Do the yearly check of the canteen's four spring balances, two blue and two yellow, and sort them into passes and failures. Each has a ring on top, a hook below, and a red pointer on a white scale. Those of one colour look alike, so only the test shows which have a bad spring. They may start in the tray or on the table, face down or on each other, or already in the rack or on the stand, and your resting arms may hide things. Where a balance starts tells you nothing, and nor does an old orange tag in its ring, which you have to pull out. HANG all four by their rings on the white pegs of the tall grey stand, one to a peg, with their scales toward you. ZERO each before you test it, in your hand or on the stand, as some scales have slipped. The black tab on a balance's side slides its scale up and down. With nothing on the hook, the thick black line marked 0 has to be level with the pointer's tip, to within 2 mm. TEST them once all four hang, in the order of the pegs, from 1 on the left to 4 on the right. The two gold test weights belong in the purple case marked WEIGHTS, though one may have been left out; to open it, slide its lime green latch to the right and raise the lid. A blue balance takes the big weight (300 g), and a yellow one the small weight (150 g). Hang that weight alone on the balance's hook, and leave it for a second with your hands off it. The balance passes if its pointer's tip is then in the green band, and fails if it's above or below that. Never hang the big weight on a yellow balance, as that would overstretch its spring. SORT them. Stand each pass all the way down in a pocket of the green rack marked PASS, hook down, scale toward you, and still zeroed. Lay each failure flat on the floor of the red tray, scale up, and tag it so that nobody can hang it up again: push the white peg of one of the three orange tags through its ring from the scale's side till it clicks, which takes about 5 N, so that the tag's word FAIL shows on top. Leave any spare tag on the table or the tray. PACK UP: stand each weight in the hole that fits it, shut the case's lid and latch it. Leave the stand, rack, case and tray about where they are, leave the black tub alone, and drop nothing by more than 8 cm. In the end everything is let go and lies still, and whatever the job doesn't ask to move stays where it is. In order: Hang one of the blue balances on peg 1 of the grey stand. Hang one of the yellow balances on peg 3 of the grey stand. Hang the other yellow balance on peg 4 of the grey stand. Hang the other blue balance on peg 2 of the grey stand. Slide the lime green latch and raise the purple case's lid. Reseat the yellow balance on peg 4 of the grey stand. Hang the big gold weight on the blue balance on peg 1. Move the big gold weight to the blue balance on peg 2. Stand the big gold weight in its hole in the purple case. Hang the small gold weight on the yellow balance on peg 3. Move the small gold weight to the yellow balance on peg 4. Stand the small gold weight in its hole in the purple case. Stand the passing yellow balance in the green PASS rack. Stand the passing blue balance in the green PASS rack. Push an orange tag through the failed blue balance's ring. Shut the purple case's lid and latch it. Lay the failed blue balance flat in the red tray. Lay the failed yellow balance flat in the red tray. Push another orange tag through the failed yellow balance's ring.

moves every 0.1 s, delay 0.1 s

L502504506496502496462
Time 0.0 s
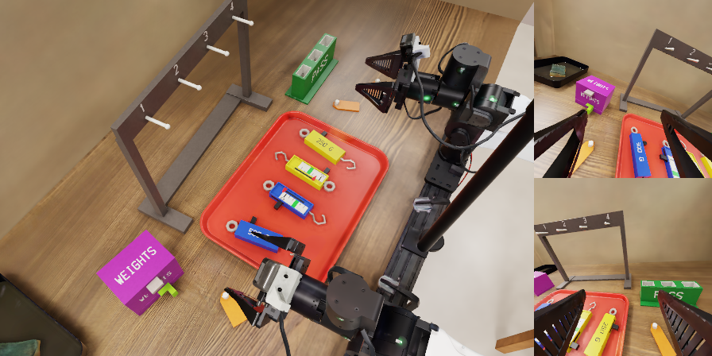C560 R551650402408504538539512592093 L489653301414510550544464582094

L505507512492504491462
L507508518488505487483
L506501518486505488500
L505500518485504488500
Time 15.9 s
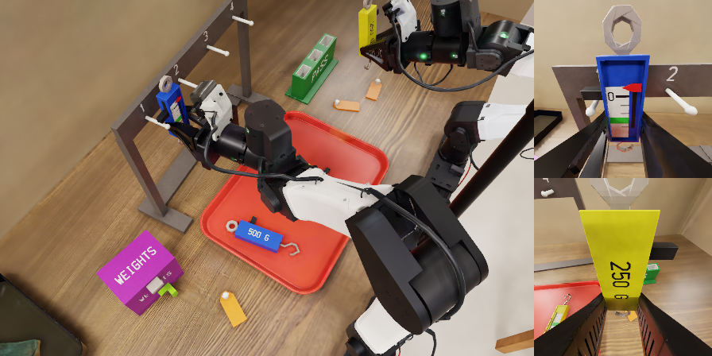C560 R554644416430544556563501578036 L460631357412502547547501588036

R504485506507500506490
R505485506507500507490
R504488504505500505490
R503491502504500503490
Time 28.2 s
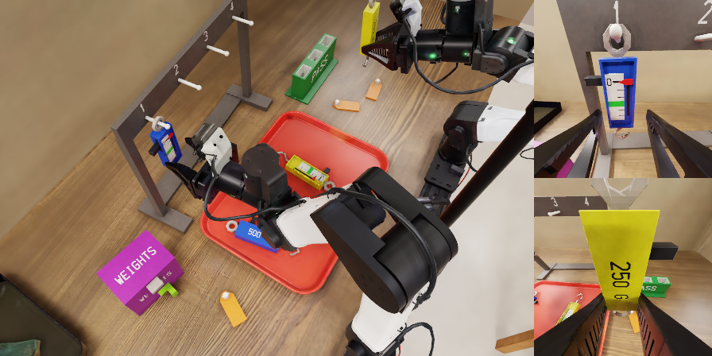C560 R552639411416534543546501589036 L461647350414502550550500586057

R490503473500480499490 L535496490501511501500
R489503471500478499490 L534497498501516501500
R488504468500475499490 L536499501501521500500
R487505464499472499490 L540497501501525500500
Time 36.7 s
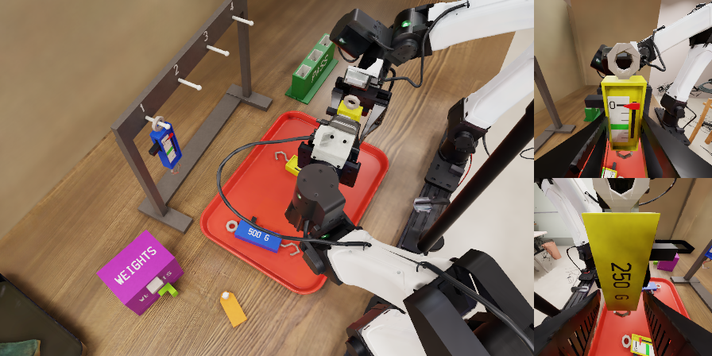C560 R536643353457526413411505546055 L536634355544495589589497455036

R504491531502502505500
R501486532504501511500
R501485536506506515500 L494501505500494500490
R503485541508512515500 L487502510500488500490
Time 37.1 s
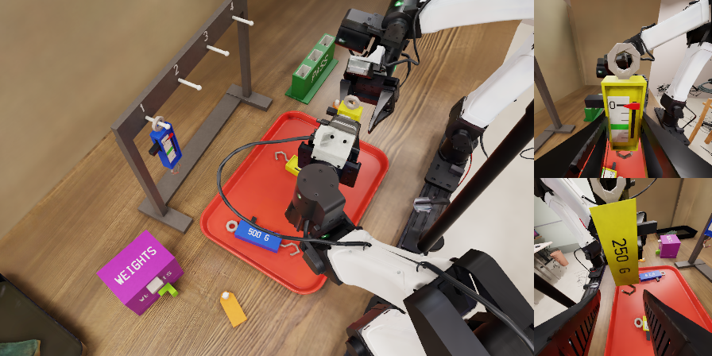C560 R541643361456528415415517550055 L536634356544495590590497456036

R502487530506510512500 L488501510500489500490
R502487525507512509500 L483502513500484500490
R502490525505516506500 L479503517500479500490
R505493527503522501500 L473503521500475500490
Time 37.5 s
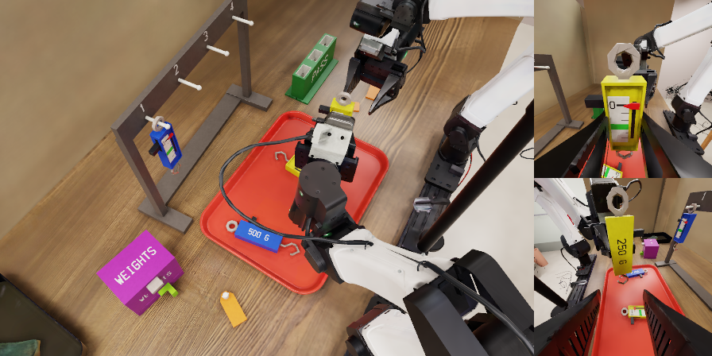C560 R542640371441528424421503562055 L533634359533495594594496467036

R508498526499524494500 L468505522500472500490
R508501526496525491500 L465506523499470500490
R506503527495526490500 L464505522499469500490
R505504527495527491500 L464502521500469500490
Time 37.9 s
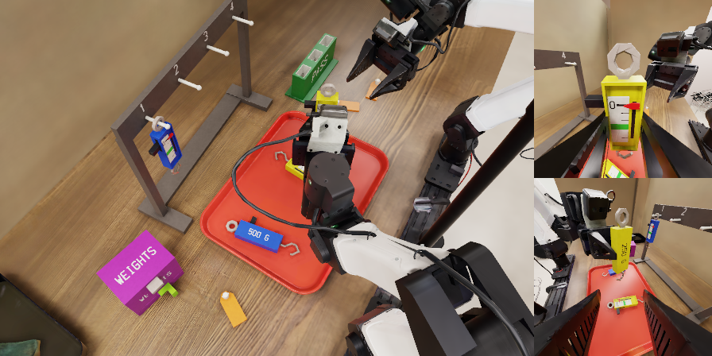C560 R545637380424529442439496579055 L526636365509497599599496490036

R505505527494528491500 L463502519500468500490
R505506527493528491500 L463502517500468500490
R505507529493529491500 L463502516500468500490
R504507530494529492500 L463501514499468500490
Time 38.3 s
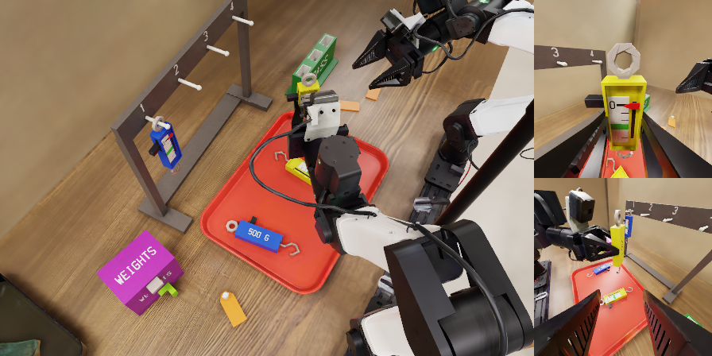C560 R547637387412531464461496592055 L518638373481498598598496519036

R504507532494530493500 L464502513499469500490
R504507533494530494500 L466503512499469500490
R505507534495531495500 L467507511498469500490
R506507535496531496500 L469507510498469500490
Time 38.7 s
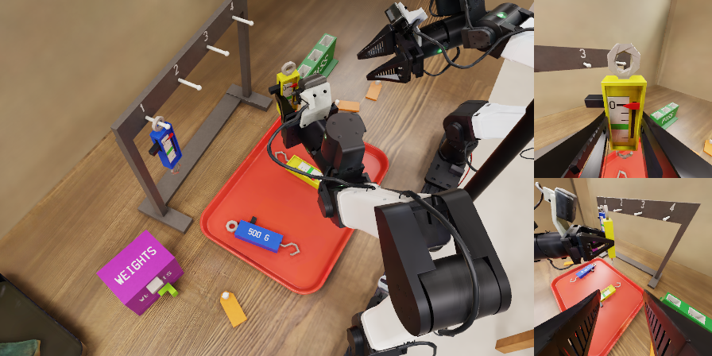C560 R548637394406533491490498599055 L508638380451499587587497549036

R506507535496531497500 L469507509499469500490
R507506536496532498500 L470508508498469500490
R508505536497532498500 L472510507498470500490
R509505537497532498500 L472509507498470500490
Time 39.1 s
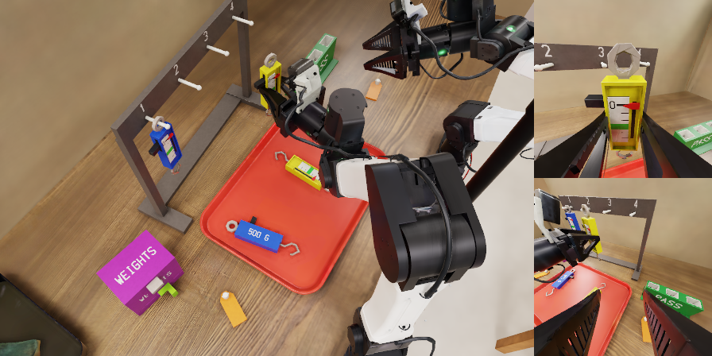C560 R550638402407534517517499598055 L500638385428499569569498572036

R510505536498531499500 L474510506498472500490
R509505530499525499500 L481510502498478500490
R509504527499523499500 L484509498498486500490
R509502524499520500500 L486509498498492500490
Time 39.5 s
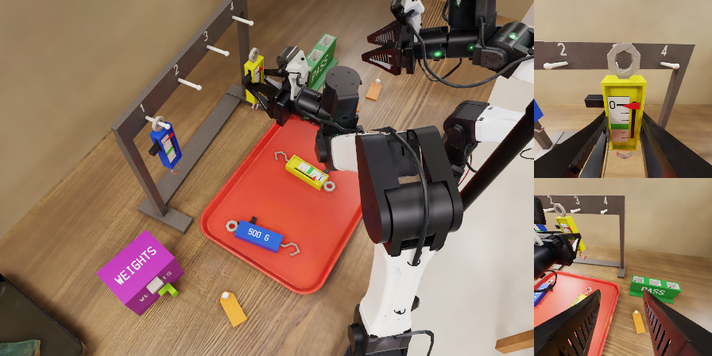C560 R552639409414535536539500592055 L493639387414499551551498586036

R508501522500519500500 L487509501498495500490
R508501520500517500500 L488510502497497499490
R507501518500515500500 L487510502497497499490
R507500518501514501500 L490508501
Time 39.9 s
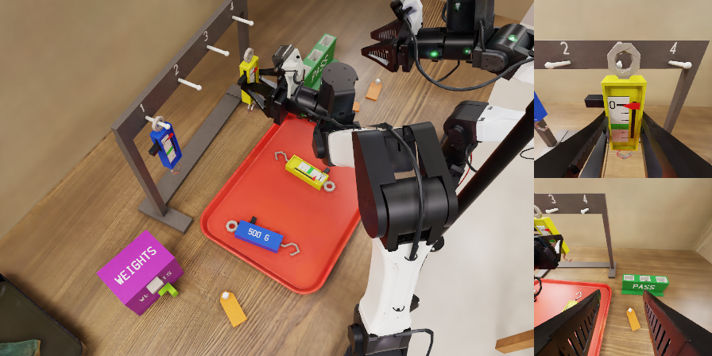C560 R554639413419535546549500587055 L491640388413499548548499587036

R506500517501514501500 L494508501
R506501516500514500500 L496509501
R506501513500511500500 L496509501
R505501511500509500500 L496509501
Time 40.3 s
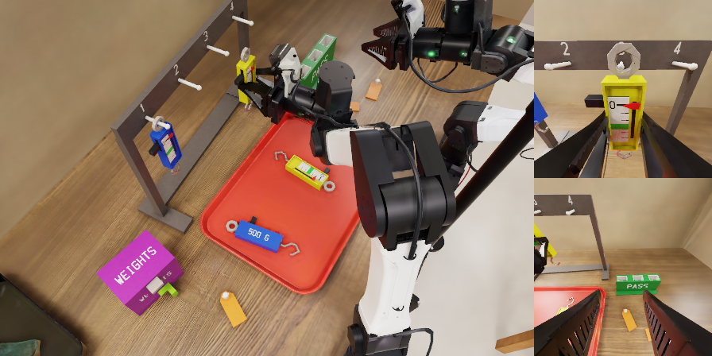C560 R555639416424535555558500581055 L490639388412499548548499588036

R503500508500506500500 L496509501
R502500507500505500500 L497507500
R501500506500504500500 L498504500
R501500505500504500500
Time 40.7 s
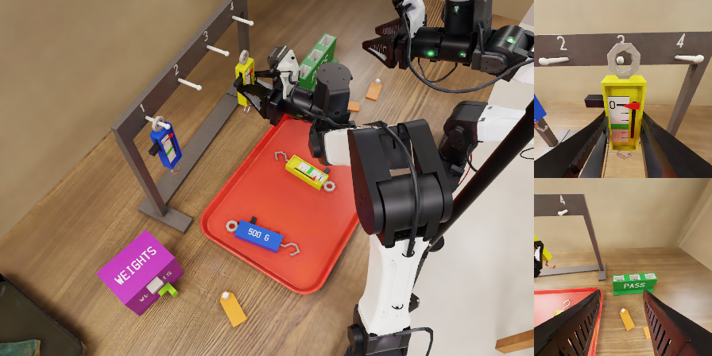C560 R556639417426535557561500579055 L489641388412500547547501588036

R500500504
R500500503
R500500502
hold
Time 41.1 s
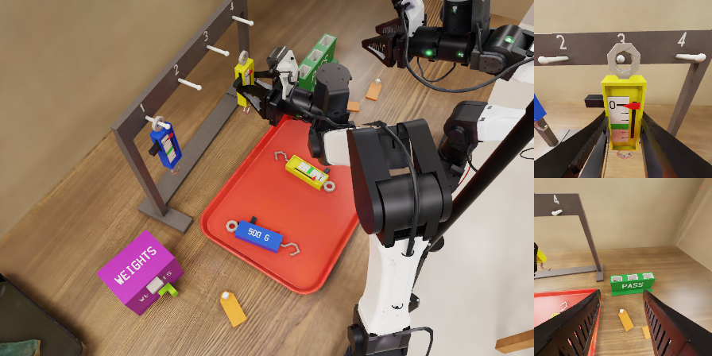C560 R556640418427535559563500578055 L489642388412500547547501588036

hold
hold
L495499501
L490499503
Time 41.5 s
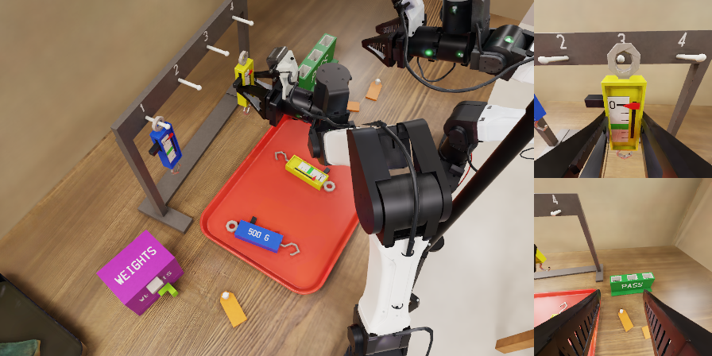C560 R556640418428535560563500577055 L489642388412500547547500588036

L487500504500499501490
L489501505
L495502505
L499499504
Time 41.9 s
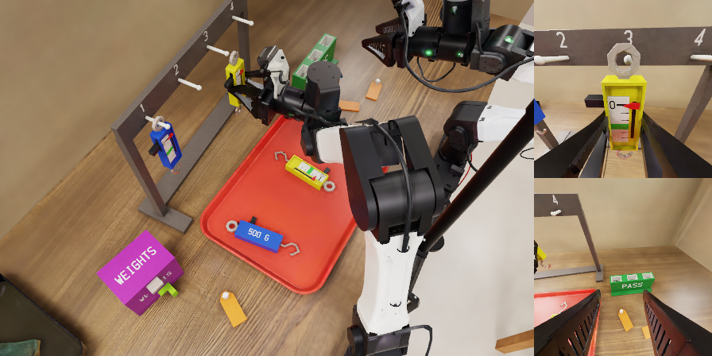C560 R556640418428535560563500577055 L484642389410500544544500590036

L502498504
L502498503
L502499503
L502499503
L502499503
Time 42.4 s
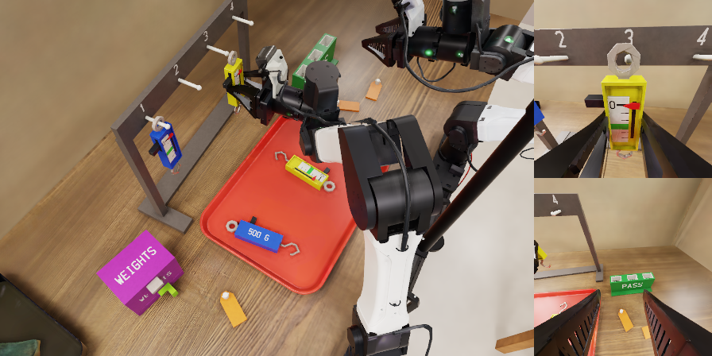C560 R556640418428535559563500577055 L484642389410500544544500590036

L502499502
L501499501
hold
L494499503
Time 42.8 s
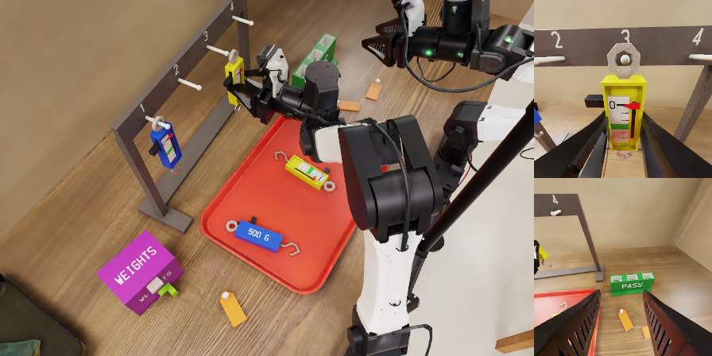C560 R556640418428535559563500577055 L484642390411500545545500589036

L489499505
L486500507
L490502506
L491502505
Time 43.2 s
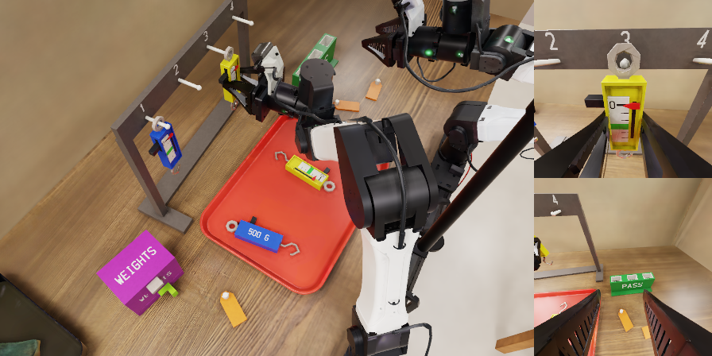C560 R556640418428535559563500577055 L481641391411499546546500589036

L491502504
L491502504
L491502504
L491504505
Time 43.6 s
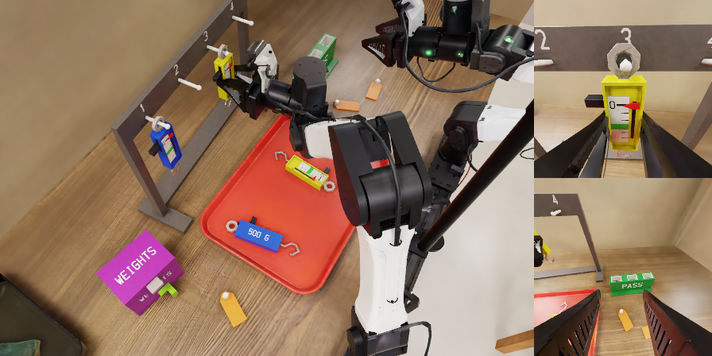C560 R556640418428535559563500577055 L479641392411499546546499589036

L494503504
L496503503
L498503502
L499503501
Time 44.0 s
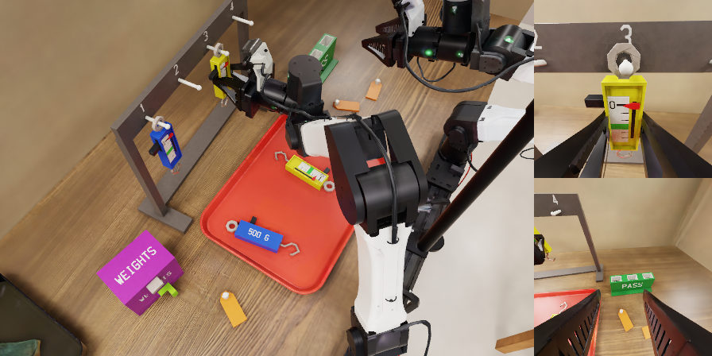C560 R556640418428535559563500577055 L477641393411499546546499589036

L499504500
L499504500
L499503500
L499502500
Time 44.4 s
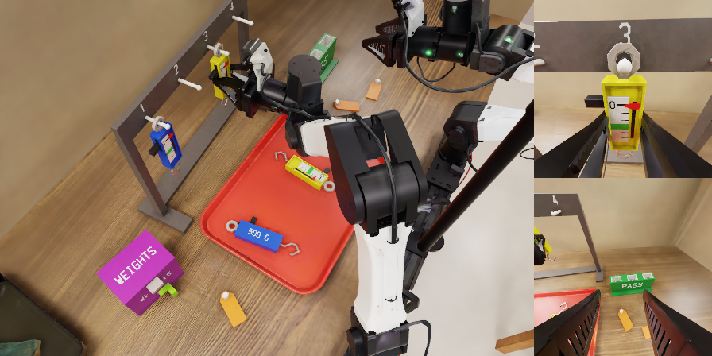C560 R556640418428535559563500577055 L477642394411499546546500589036

hold
hold
hold
L500500500501500500522
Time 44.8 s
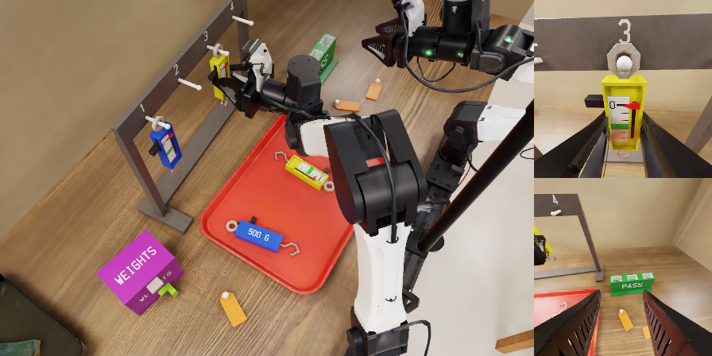C560 R556640418428535559563500577055 L477642394411500546546501589036

L500500500501500500522
L500501500501500500514
hold
hold
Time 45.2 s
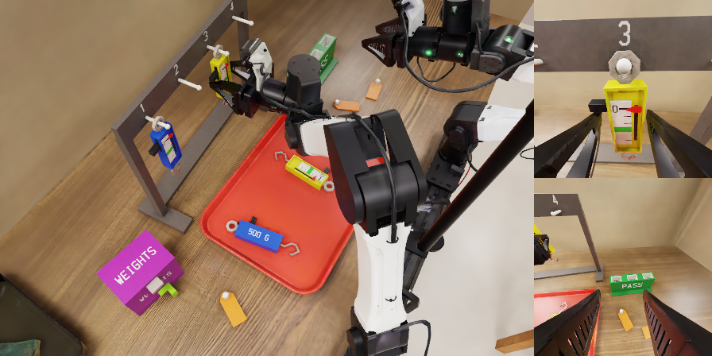C560 R556640418428535559563500577055 L477642394411499546546500589057

hold
L514500495500501499500
L528498489
L536497485500502499500
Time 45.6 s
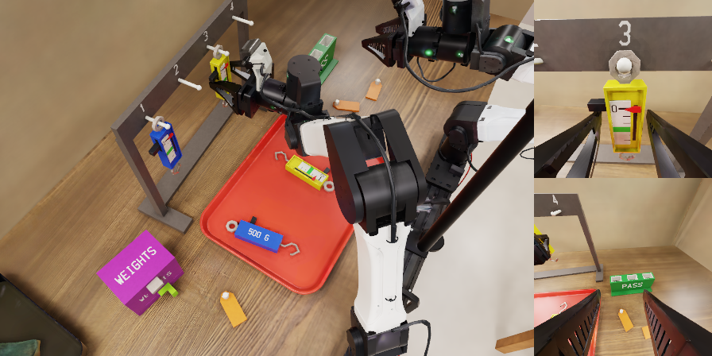C560 R556640418428535559563500577055 L478644393411501546546501589057

L540497483498503494500
L537500480495502488500
L528505480494501483500
L522507483496500481500
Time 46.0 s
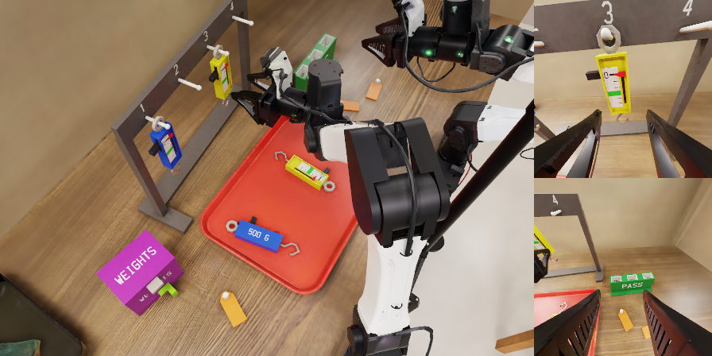C560 R556640418428535559563500577055 L489648390414514550551508586057

L518508487497500479500
L519505494498501479500
L521497499501501479500
L523495501501501478500
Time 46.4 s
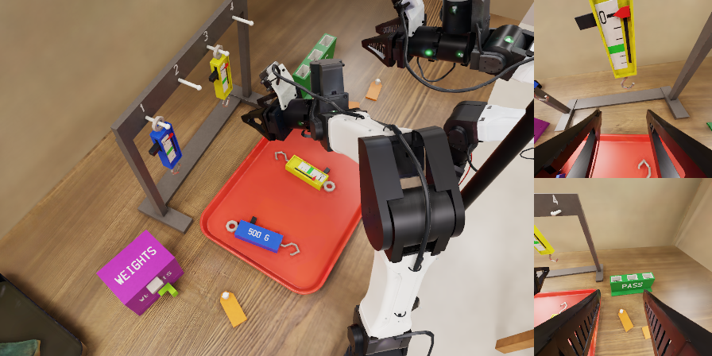C560 R556640418428535559563500577055 L493659384420542542552514584057

L523497501501501478500
L524498501500501478500
L524502500498501477500
L524506500496501477500
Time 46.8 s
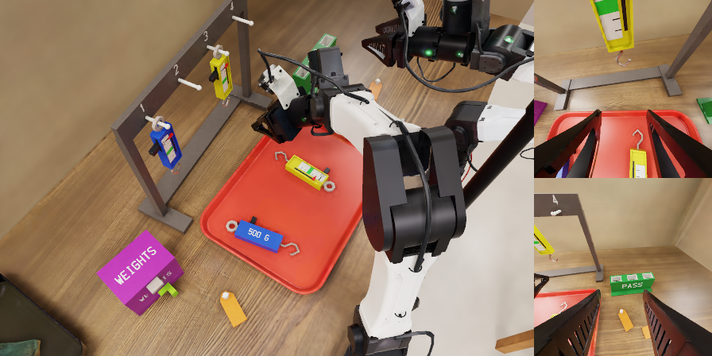C560 R556640418428535559563500577055 L500662381435567536555510583057

L524512500494501477500
L524518499491501477500
L523520498490501477500
L522519497491500477500
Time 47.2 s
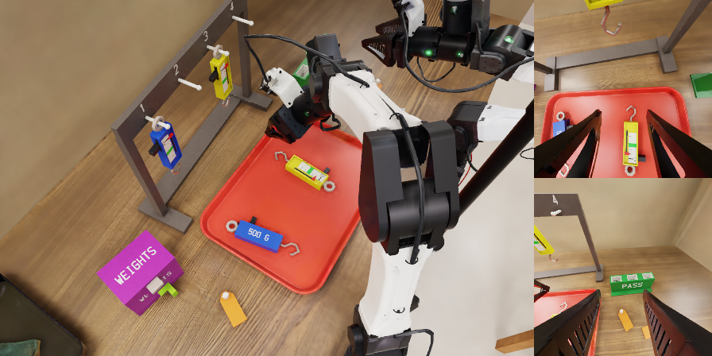C560 R556640418428535559563500577055 L506667379451583528558507581057

L523517497491500477500
L524517496490501477500
L525517496489501477500
L525517495489501476500
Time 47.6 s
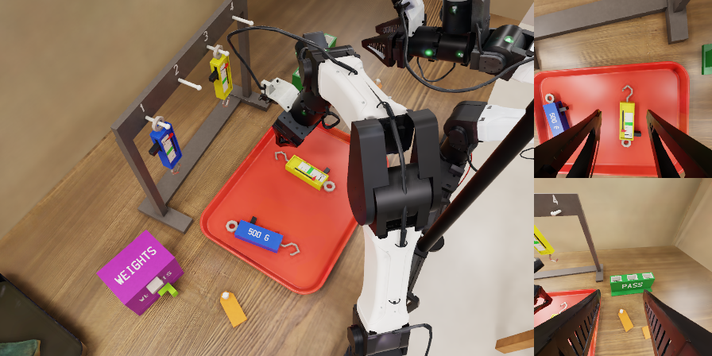C560 R556640418428535559563500577055 L513673376475596512560505580057

L521519496491501478500
L516518497493501482500
L512516497493501485500
L509510497495502490500
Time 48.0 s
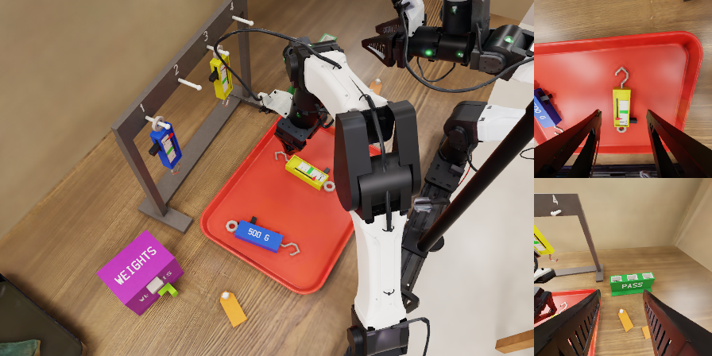C560 R556640418428535559563500577055 L517679376493600503560502580057

L504508499498502495500
L500506499499502498500
L498506498
L496509497
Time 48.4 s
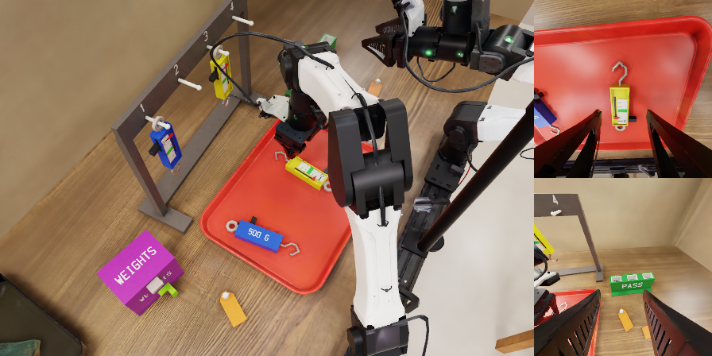C560 R556640418428535559563500577055 L518682375498600501560500580057

L496509498
L496509498
L497509497
L499507496
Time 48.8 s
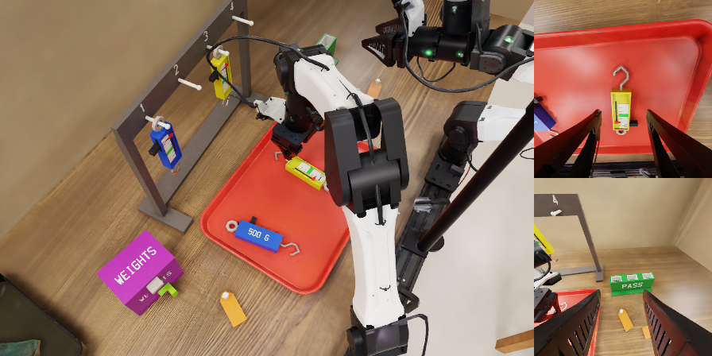C560 R556640418428535559563500577055 L517684376499600501560500580057

L500506495
L501505496
L501505495
L501505495
L501505495
L501505495
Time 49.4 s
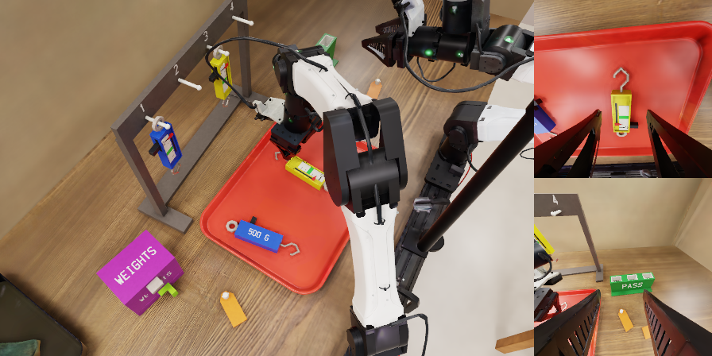C560 R556640418428535559563500577055 L516684376499600501560500580057

L501504495
L501503497
L501502498
hold
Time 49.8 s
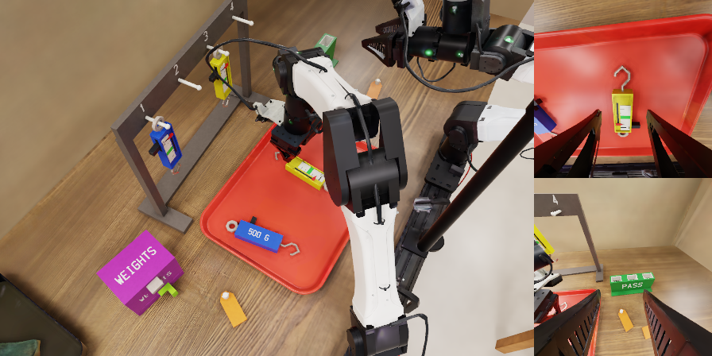C560 R556640418428535559563500577055 L517685375499600500561501579057

hold
hold
hold
L499511500
L497521499500500499500
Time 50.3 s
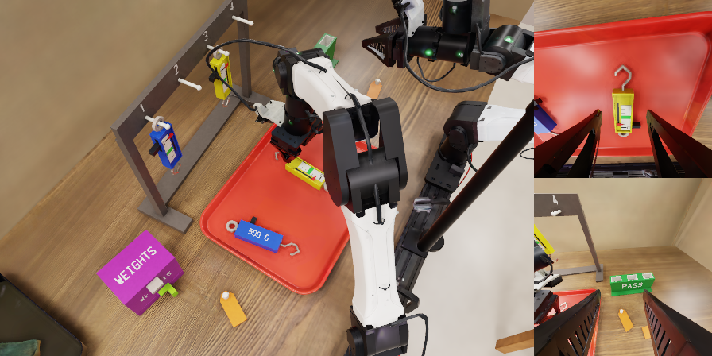C560 R556639418428535559563500577055 L517686375499600500561501579057

L497530498
L497532496
L499525497
L501517498
